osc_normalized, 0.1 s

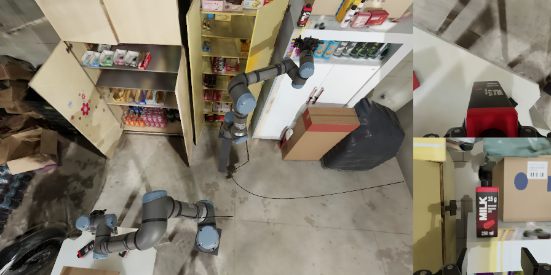R -362 -788 907, 2 -100 2, -100 -2 0, 61. L 657 521 227, -5 2 -100, -83 -55 3, 43. Camera -11 518 1725, 11 -48 -87, -98 -22 0

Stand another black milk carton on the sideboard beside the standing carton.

[0.040, 0.172, -0.050, -0.007, 0.002, -0.072, -0.39, -0.123, -0.099, 0.082, 0.003, 0.021, -0.068, 0.92]
